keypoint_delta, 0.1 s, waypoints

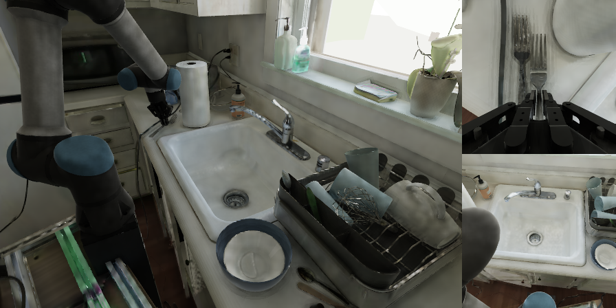R -310 506 1067, 12 99 5, 91 -9 -40, 10. Camera 555, 0 54 84, 100 1 0

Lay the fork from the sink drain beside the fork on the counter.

R502518504488501506513499495
